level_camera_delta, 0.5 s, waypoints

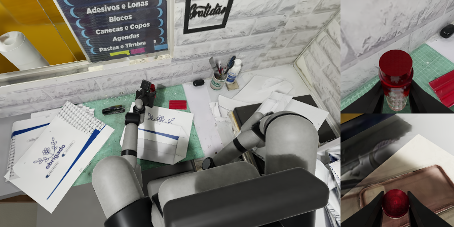R 292 902 -37, 72 54 -45, -53 0 -85, 29. L -96 836 533, 40 43 81, 89 0 -45, 29. Camera 953, 0 90 43, 100 0 0

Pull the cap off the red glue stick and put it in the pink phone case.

R506512482500500500486 L496536512501492499486
